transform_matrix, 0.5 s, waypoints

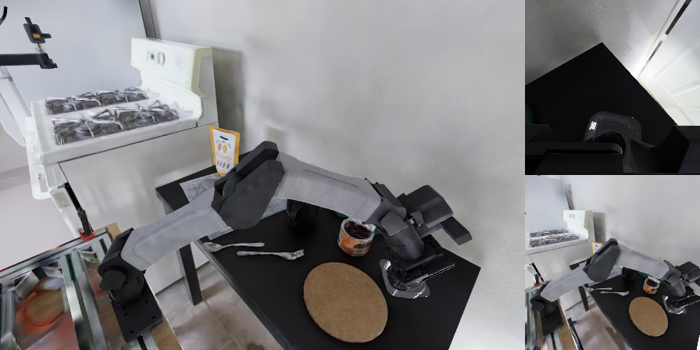R 503 -357 39, 51 -37 -78, -58 -81 0, 60. Camera 22 -408 539, 54 64 -55, 77 -64 1
matrix: 0.635 -0.580 0.511 0.503 -0.448 -0.815 -0.367 -0.357 0.629 0.004 -0.777 0.039; gripper: 0.060

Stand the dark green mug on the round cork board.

matrix: 0.638 -0.580 0.507 0.491 -0.457 -0.815 -0.357 -0.339 0.620 -0.004 -0.785 0.101
